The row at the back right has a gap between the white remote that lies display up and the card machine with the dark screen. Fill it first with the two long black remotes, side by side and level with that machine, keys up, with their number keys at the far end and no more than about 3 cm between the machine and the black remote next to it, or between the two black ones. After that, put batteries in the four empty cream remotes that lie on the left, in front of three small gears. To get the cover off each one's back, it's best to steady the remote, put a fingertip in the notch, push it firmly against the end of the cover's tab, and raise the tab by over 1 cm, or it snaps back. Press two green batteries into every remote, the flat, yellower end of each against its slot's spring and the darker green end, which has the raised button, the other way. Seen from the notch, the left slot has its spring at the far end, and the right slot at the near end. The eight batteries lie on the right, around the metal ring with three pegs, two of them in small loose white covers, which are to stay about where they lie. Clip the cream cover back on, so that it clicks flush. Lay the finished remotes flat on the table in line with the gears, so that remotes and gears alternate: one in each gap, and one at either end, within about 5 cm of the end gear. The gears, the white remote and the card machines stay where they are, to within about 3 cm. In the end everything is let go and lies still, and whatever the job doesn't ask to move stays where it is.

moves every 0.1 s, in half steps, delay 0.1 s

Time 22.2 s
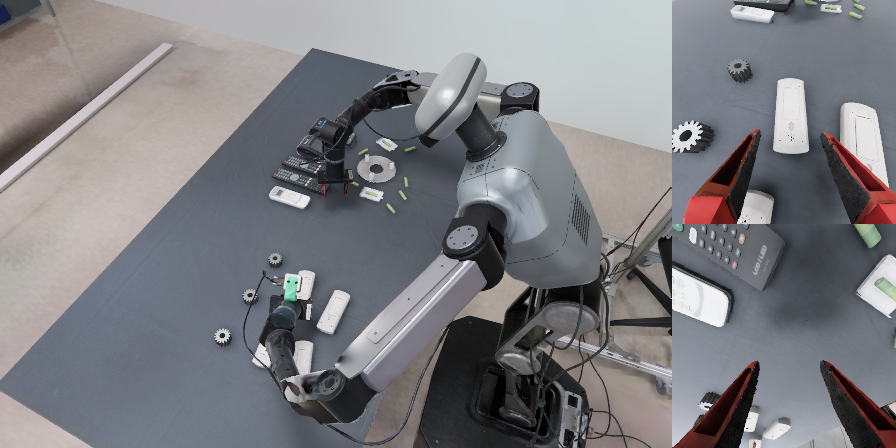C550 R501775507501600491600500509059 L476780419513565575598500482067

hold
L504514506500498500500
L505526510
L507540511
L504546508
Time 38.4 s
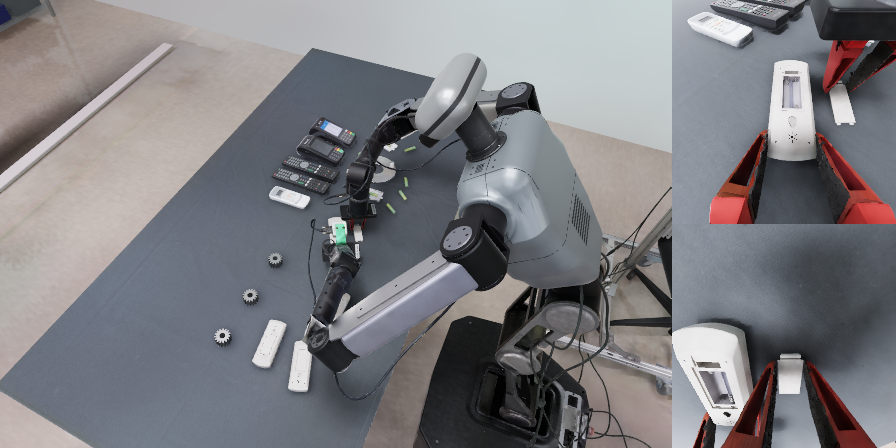C550 R518792488500600499599500513024 L504791471494564577600500508048

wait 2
R497500501500500500514
R500500500500500500510
R500500500500500500505
hold
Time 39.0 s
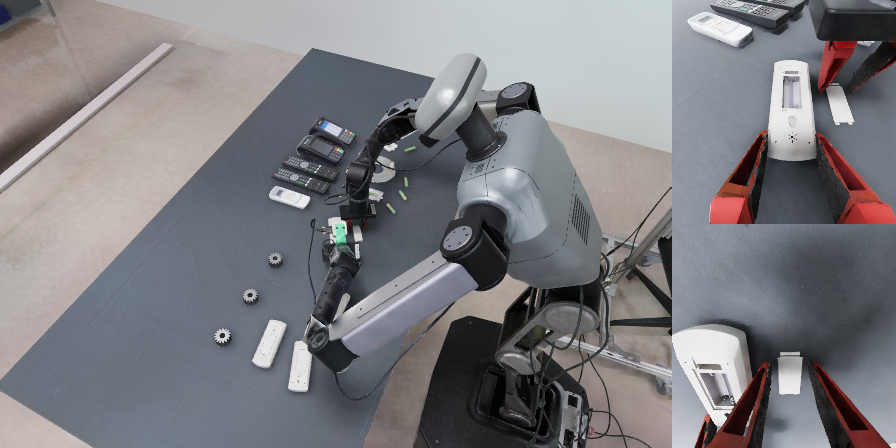C550 R518792488500600499599500513034 L504791471494564577600500508048

hold
hold
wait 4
R501486503502502501480
R503472503503502499480
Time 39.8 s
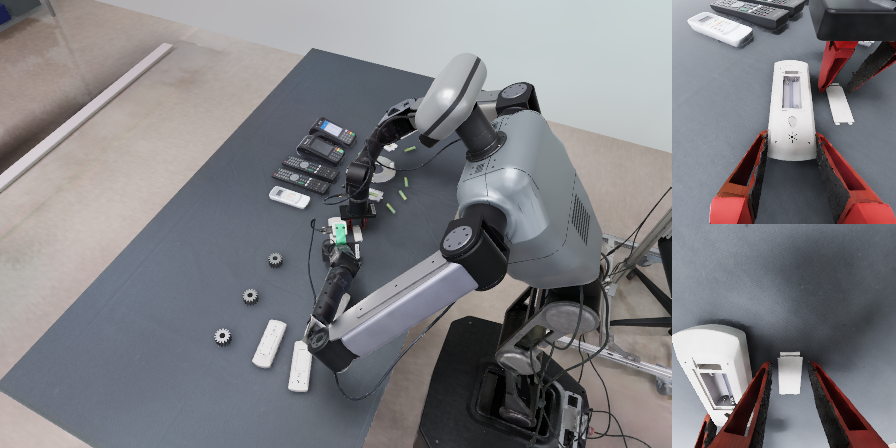C550 R518792488500600499599500512025 L504791471494564577600500508048

R501438509501496498489
R499414515500492500500
R517426561502458505500
R537452602502424505500
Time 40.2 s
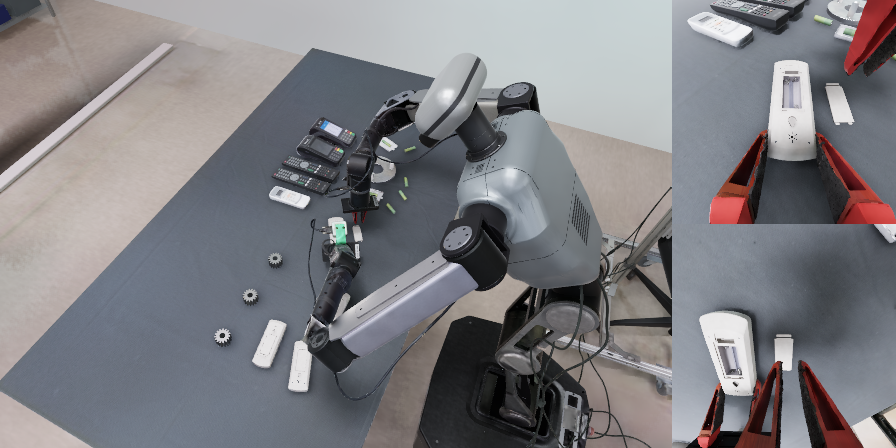C550 R520779489500600498596501529014 L504791471494564577600500508048

R557484634502418501500
R563500642503420499500
R559506629503430499500
R554506612503440499500
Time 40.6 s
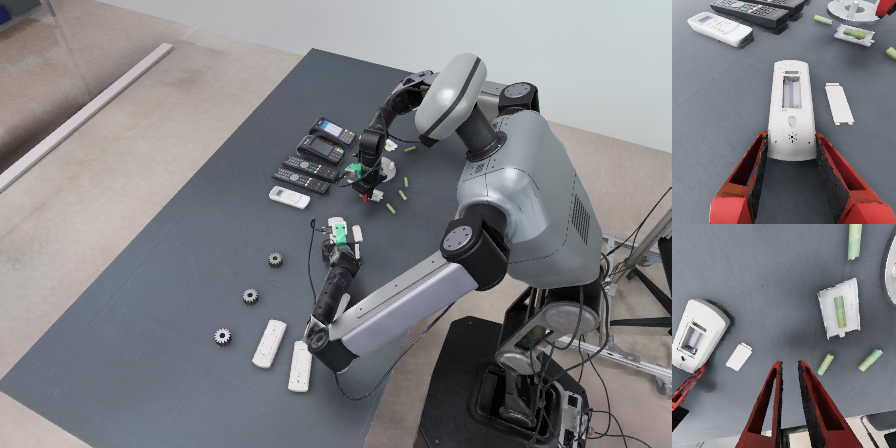C550 R530777512499600499560501580014 L504791471494564577600500508048

R543516585503458499500
R535528563503472499500
R520532533501486498500
R511528510
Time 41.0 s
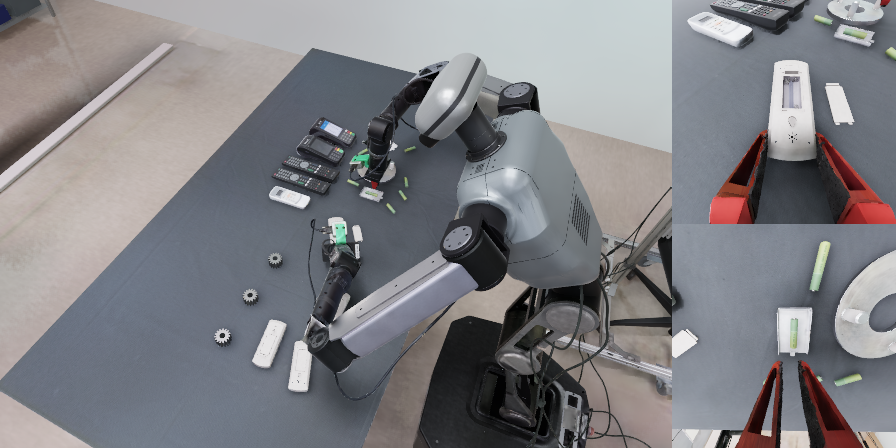C550 R536781524500600500539500592014 L504791471494564577600500508048

R504516501
R503508499
R501504498
hold
